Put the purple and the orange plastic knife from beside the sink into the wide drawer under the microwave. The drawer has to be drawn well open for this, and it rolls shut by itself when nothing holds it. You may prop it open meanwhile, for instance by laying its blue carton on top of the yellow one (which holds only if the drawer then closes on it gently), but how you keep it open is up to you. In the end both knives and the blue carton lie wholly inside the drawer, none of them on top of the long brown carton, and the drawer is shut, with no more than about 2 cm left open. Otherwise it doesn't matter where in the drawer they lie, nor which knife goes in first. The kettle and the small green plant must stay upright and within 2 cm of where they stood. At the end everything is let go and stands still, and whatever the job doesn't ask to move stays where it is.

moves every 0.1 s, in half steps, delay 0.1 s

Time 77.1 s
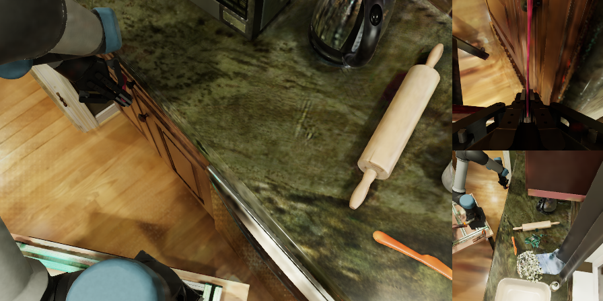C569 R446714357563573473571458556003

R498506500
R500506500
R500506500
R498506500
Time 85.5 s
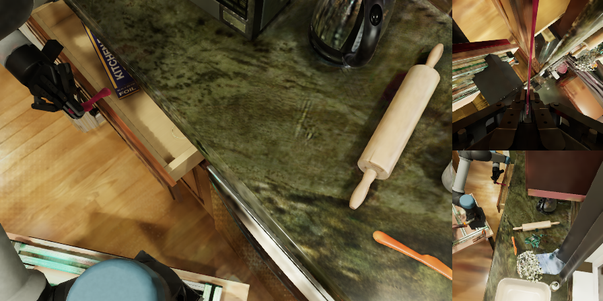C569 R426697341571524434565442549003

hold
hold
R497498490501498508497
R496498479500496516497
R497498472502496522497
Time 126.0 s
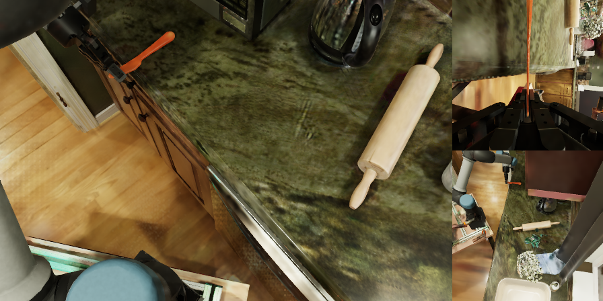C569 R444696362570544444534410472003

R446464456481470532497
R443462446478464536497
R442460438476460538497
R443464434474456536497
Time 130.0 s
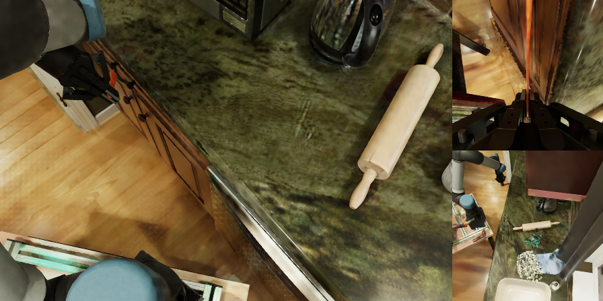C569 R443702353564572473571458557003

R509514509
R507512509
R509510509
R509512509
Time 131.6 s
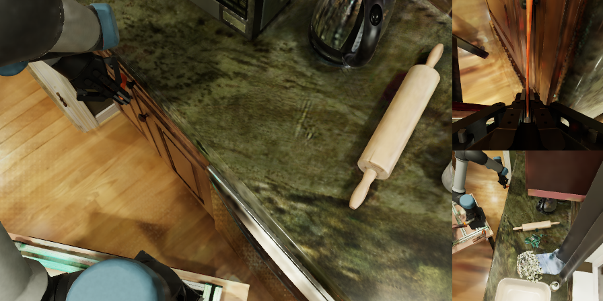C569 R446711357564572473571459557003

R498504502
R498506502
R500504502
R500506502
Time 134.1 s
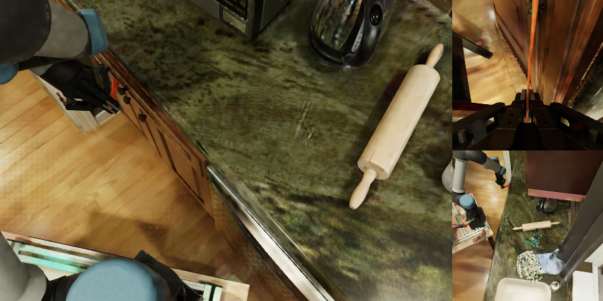C569 R439714352563573472572460557003

R474490479489504509497
R474490479489504509497
R472488479489504509497
R472488481489504509497
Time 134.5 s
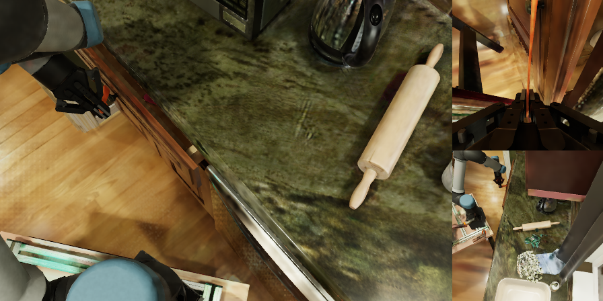C569 R434713349558574465576468557003

R474488481489504509497
R474490483489504509497
R474490481489504509497
R472488481489504509497
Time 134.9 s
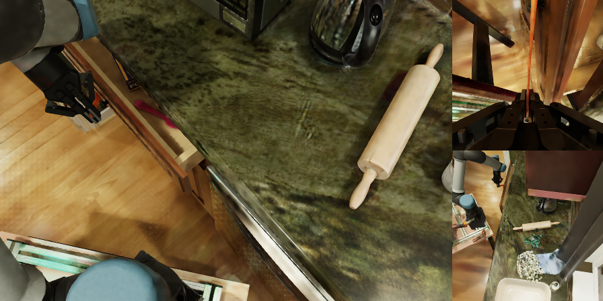C569 R430711345553574458579476557003

R472488481489504509497
R472488483489504509497
R474490483489504509497
R474492481493502505497
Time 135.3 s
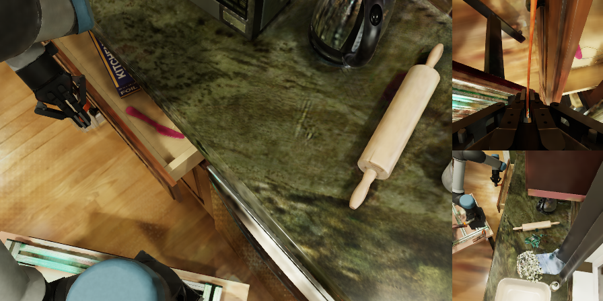C569 R425710342547573451582484556003

R474496479
R474498479
R474498477
R476496475495498506497
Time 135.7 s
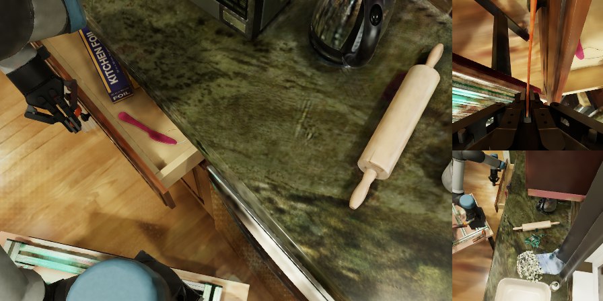C569 R420709338546573449582487555003

R476494475491494509497
R476494475491498513497
R475496473491504513497
R475496473488502515497
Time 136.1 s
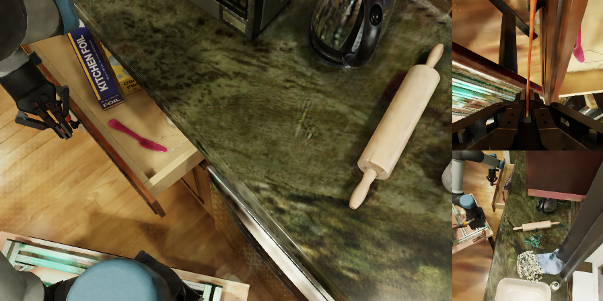C569 R416709334543573447582494557003

R476496475486494517497
R476496477486484517497
R476496477486478517497
R480486482499478524497
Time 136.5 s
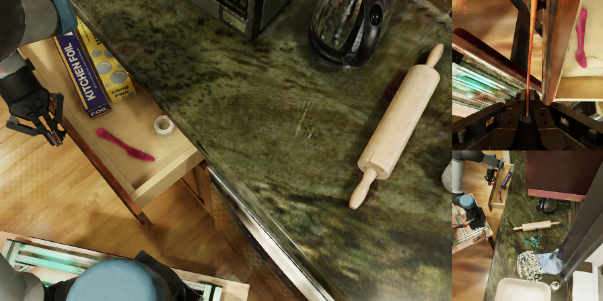C569 R412709330538572443579506561003

R487476491511482533497
R488468495518486540497
R490468495516486542497
R492468497518488540497
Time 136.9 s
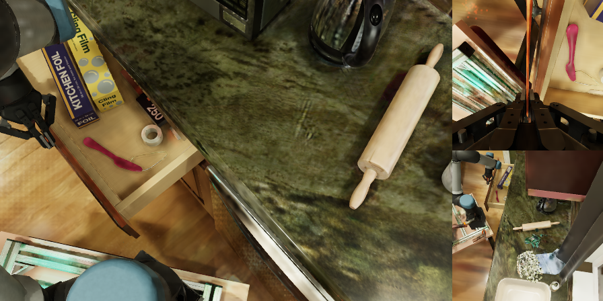C569 R409705328528582451569518570003

R496468502522490541497
R503468508526498537497
R509470511530502535497
R509480509527548507497
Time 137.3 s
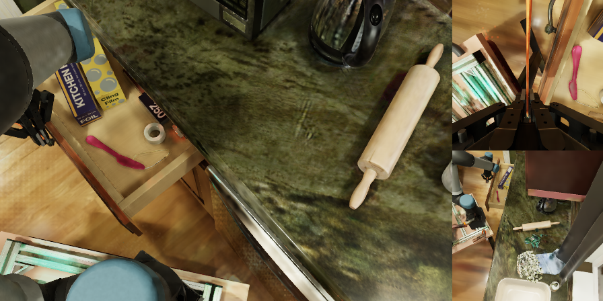C569 R408700328508593464560524576003

R504492504522592482497
R502498502508624461497
R502498500500622458497
R509504507488582459497
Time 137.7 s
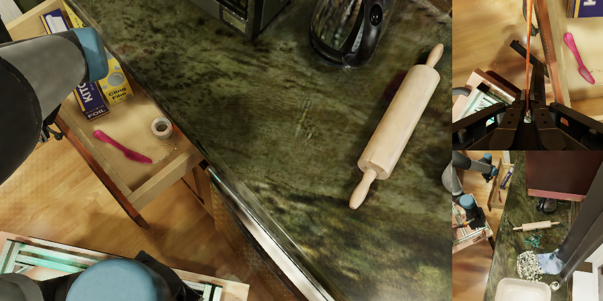C569 R409699329502596473594507534003

R517510512480544464497
R522514518475516467497
R522514516479516466497
R524510519488516463497
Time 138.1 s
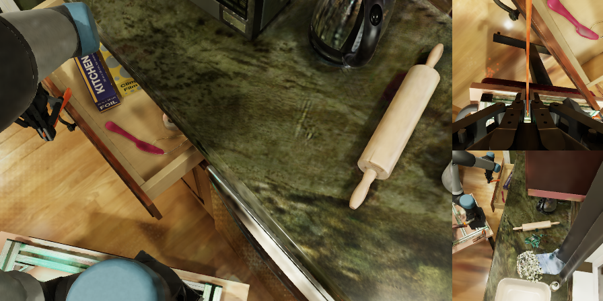C569 R412701331515590459599486504003

R524506521496518459497
R524502521496512459497
R522500522490506459497
R514498516491502475497
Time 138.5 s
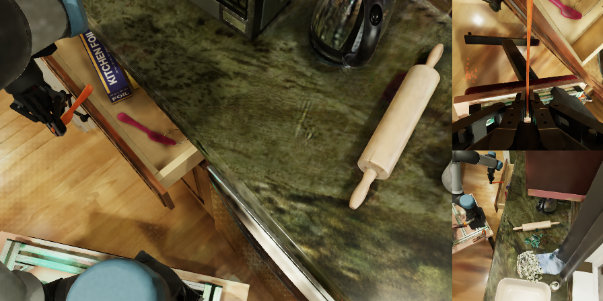C569 R416702334533582452592461497003

R512498515486502482497
R513498513481500486497
R513498513481500486497
R515492510482504484497
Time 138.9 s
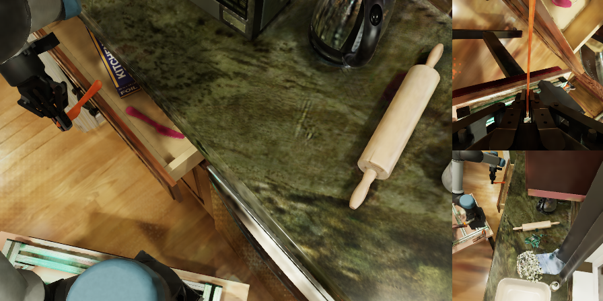C569 R419702337543571444586449501003

R517486510480510482497
R519482514471512485497
R516482516469512493497
R515486514470498495497
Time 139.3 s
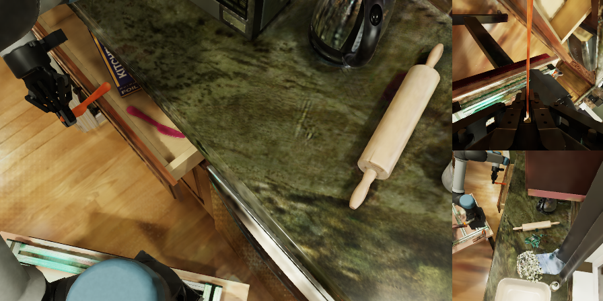C569 R421699339545558432581442505003

R513490507475484493497
R512490505477474492497
R510490505477476492497
R507490507477476490497
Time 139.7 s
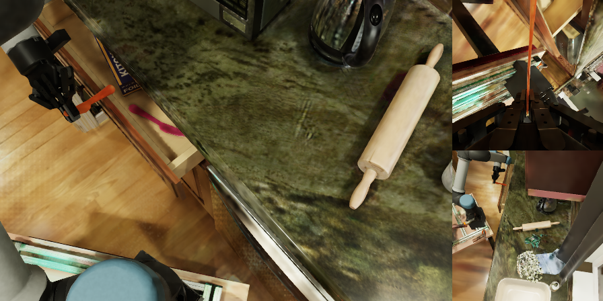C569 R424697340554543428577440522003

R507492507477474490497
R507492507475474491497
R505492509475474491497
R503496506485484494497
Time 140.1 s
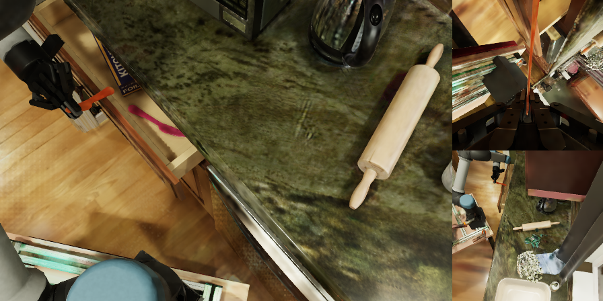C569 R426695341569526433567441546003

R500500502494492497497
hold
hold
hold
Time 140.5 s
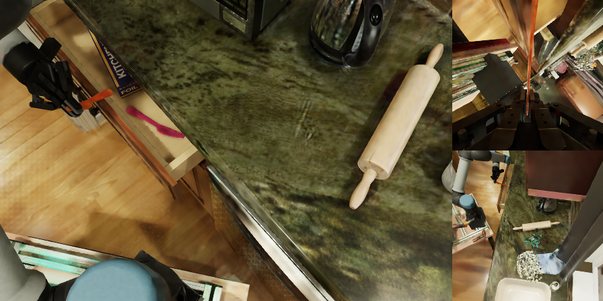C569 R426695342572524435564441549003

hold
R501506490499500506497
R502512482501500510497
R502516476501498514497
R502516476501498514496
R502518476499498514496
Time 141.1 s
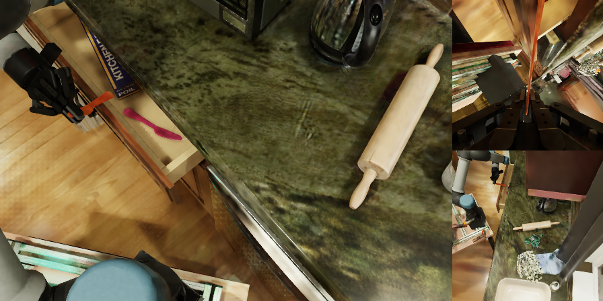C569 R426698339571528435567445550004

R502518476501500512496
R504518476501500512496
R504516476501500512497
R504516476499498514497
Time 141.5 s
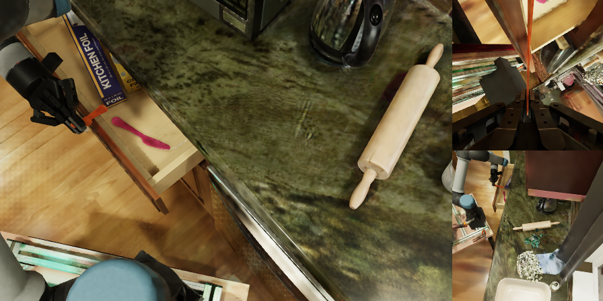C569 R427702334569534436571451550003

R504516478501498514497
R510508479498494522497
R514498479493492527497
R518494482490490535497
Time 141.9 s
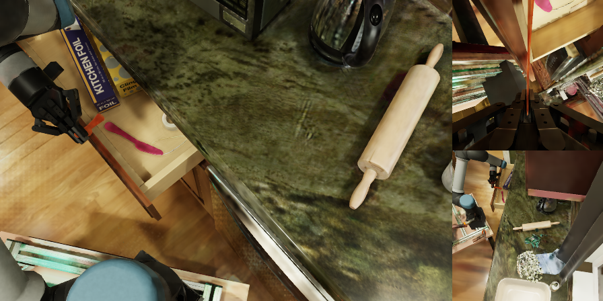C569 R428704330566541437575460553003

R518496484490490535497
R518500486490488535497
R518500486488488535497
R518504486488488535497
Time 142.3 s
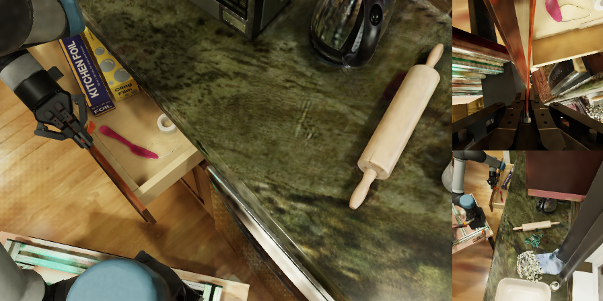C569 R431704327561551439577481561003

R518506486490490535497
R521510492495488532497
R524512497497490528497
R526512501498488524497
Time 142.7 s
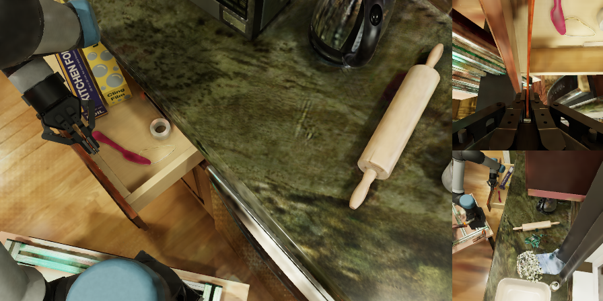C569 R434706325554560440574501567003

R526514503500490522497
R526514505500488520497
R526514505500490520497
R516508504501494514497
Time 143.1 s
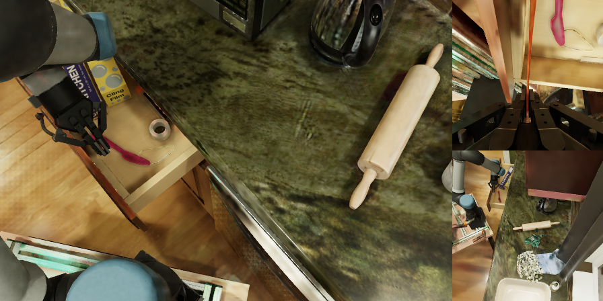C569 R438709325549566444568512572003

R514508503501494512497
R514510503501494512497
R518510504499492514497
R516510504499494514497
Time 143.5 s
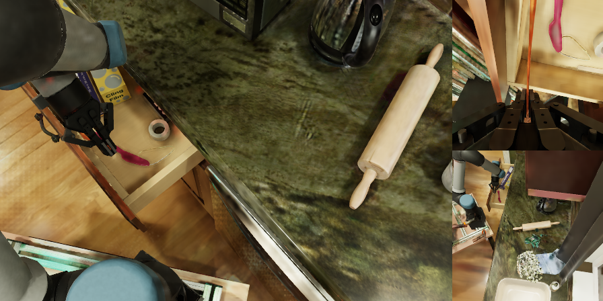C569 R441711326545571446563517576003

R512508503501494512497
R512510503501496512497
R510508503501496510497
R510506503499496508497
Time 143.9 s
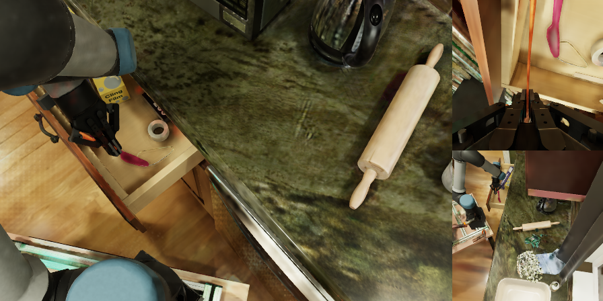C569 R443713327542574447559522578003

R508506501499496508497
R508506501499496508497
R508506501501498508497
R508504501501498506497
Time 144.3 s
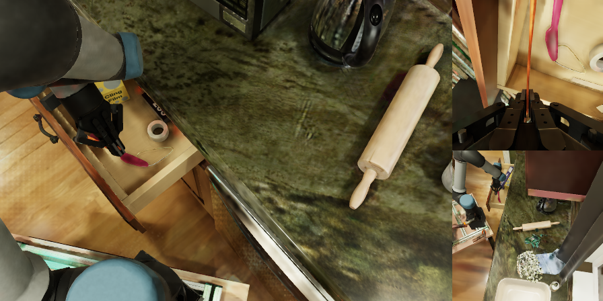C569 R444715327539576448555525579003

R508504501500498504497
R506502501500498504497
R504502500
R504502502500498504497
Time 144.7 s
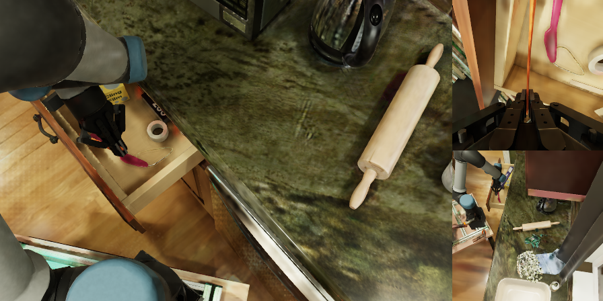C569 R445716327538577449553527580003

R504504502
R506504503500498504497
R506504501500498504497
R506504501499498506497
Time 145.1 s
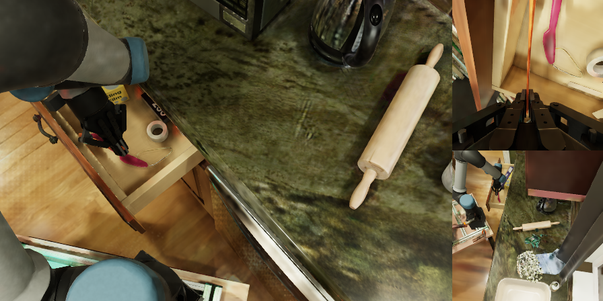C569 R446717328537578449552528581003

R504504500
R504504500500500504497
R504504500500498504497
R504504500
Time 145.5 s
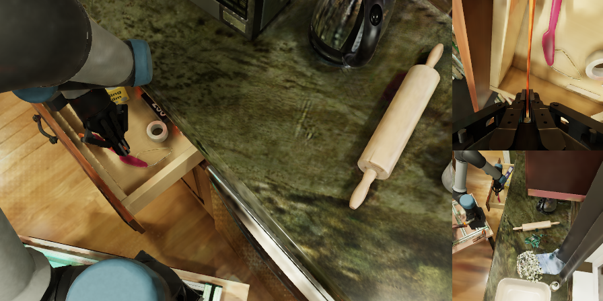C569 R446718328535579450549530582003

R504504500500498504497
R504502498
hold
hold
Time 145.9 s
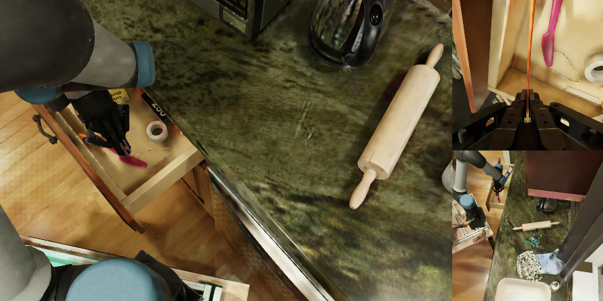C569 R446718328534580450548531582003

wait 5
R502510502505498507497
R505520507509494511497
R507528509510492515497
R507526509510492517497
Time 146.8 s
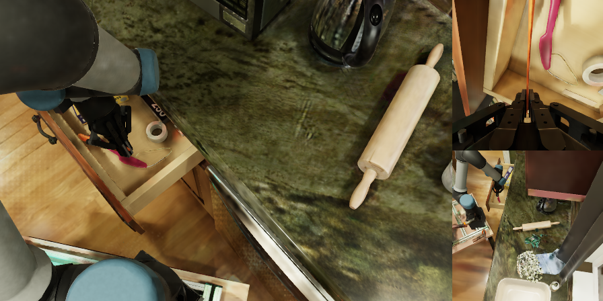C569 R447720329532583454545530584003

R507528507510494517497
R507528507510494517497
R507528509508494515497
R507528509508492517497
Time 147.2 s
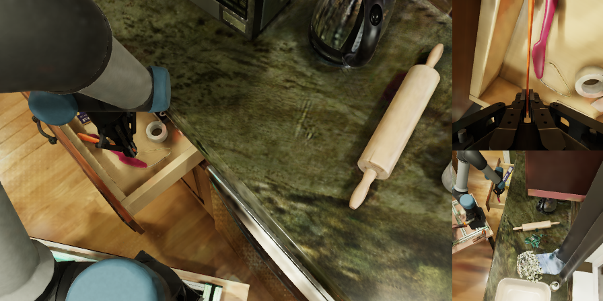C569 R449725330524589460538529588003

R507528509508492515497
R507528507510492517497
R504520504507496511497
R504520502507496509497
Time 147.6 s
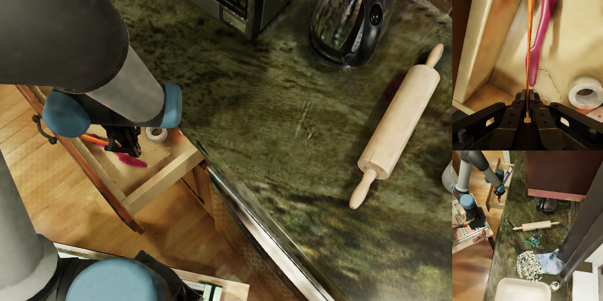C569 R450730332517593467531527591003

R502520504507496509497
R504520502507496509497
R502518502507498509497
R502518502507498509497
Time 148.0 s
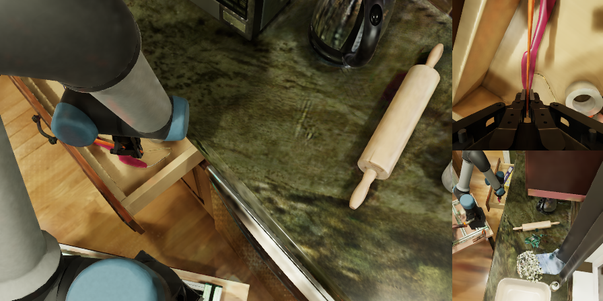C569 R450733333512595472527524593003

R502520502509498509497
R502514500505498507497
R502514500504498504497
R502514502503498506497
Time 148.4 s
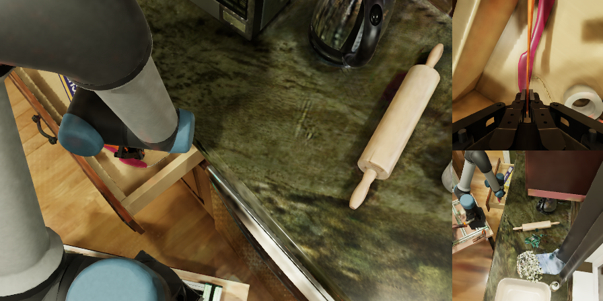C569 R451735333508597476525521595003

R500516502505498507497
R500514500505498507497
R500512500506498505497
R502510500
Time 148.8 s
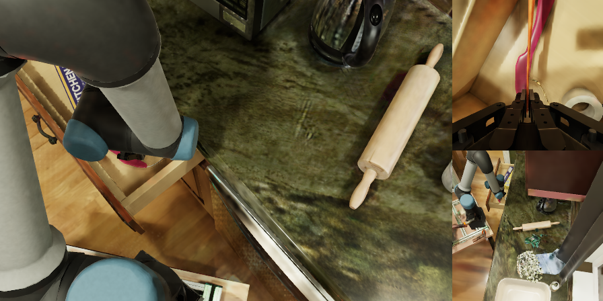C569 R451738333504598480523519596003

R500510498
R500510498
R500506498498500500527
R500504500498500500527
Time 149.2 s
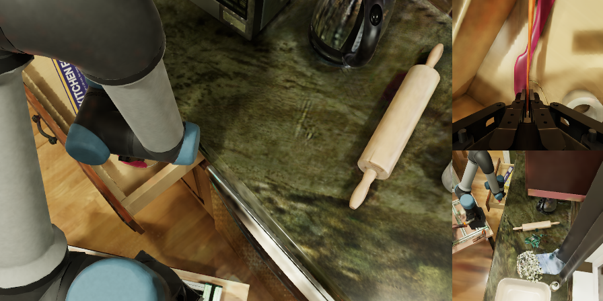C569 R451739333504598481522518596003

R500502500500500500527
R502502502500502500516
hold
hold
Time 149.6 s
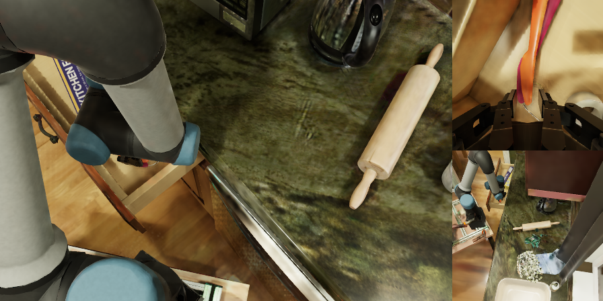C569 R451739333503598480522519596030

hold
hold
hold
hold
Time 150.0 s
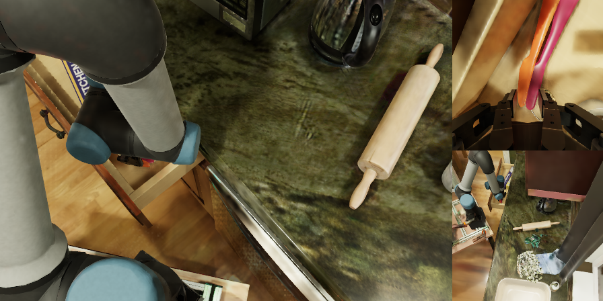C569 R451739333503598480523519596030

hold
hold
R500488500
R498476500
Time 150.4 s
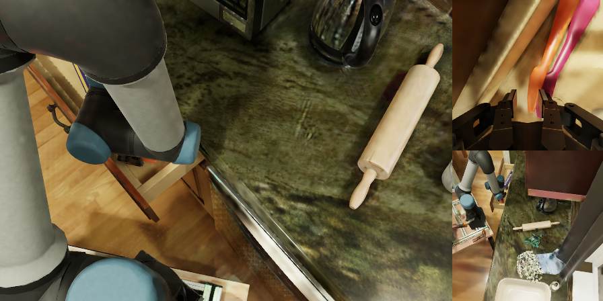C569 R451739333503598480523519596030

R498478502
R498490500
hold
hold
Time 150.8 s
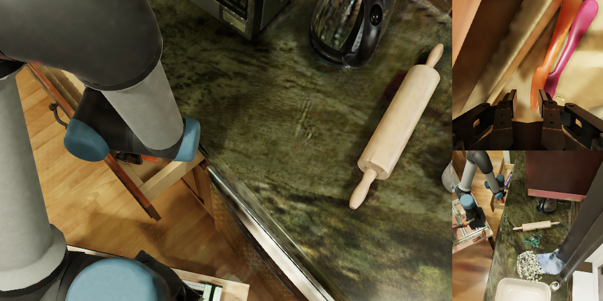C569 R451736333503598480523519595030

hold
hold
R498492500
R496470504
R491440507
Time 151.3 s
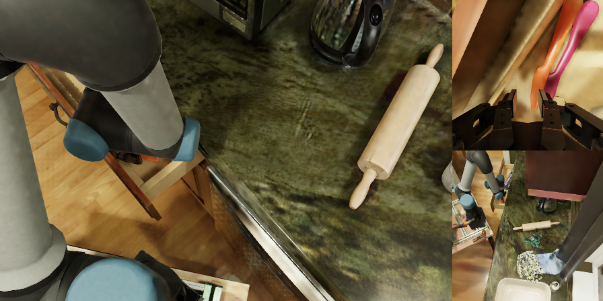C569 R451736333503598480523519595030

R485410506
R480388502
R477374494
R474366483
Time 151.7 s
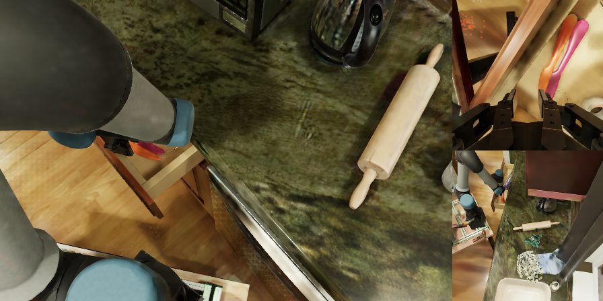C569 R448719333503598479523520595030

R475368471
R476378463
R478396459
R482420464
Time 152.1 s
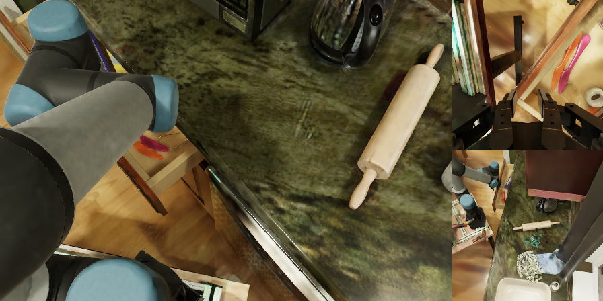C569 R443696327503598479523520595030

R490448477
R497476492
R500492502
R500498504
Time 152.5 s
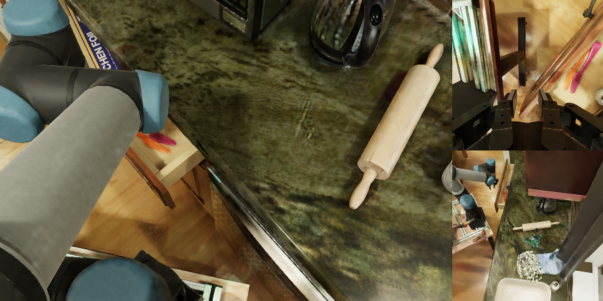C569 R442688323503598479523519595030

hold
hold
hold
hold
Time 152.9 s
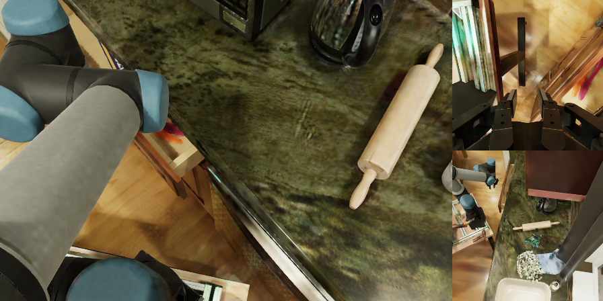C569 R442688323503598480523519595030

hold
hold
hold
hold
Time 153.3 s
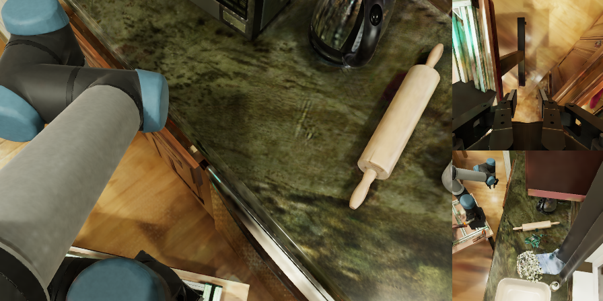C569 R442688323503598480523519595030

hold
hold
hold
hold
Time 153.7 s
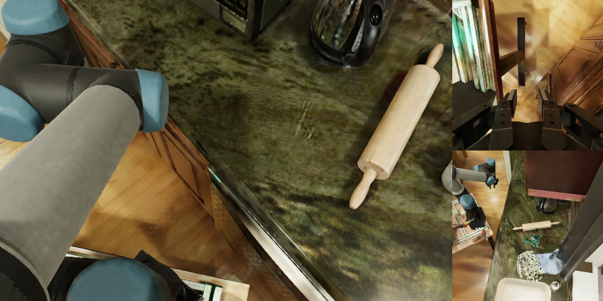C569 R442688323503598480523519595030

hold
hold
R500500500500500500540
R500500500500500500540
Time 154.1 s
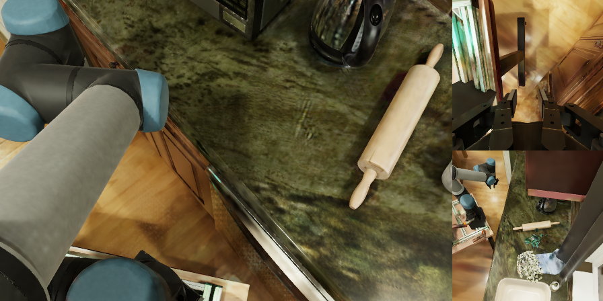C569 R442688323503598480523519595030

R500500500500500500540
R500500500500500500540
R500500500500500500531
R500500500500500500519
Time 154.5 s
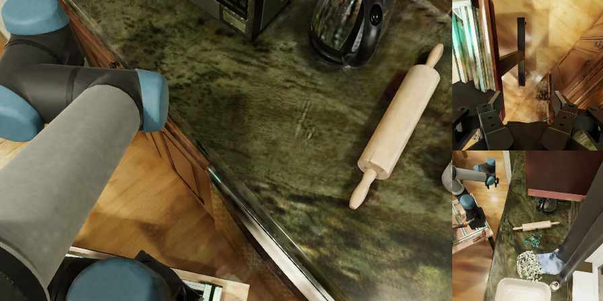C569 R442688323503598480523519595071

R500500500500500500508
hold
hold
hold
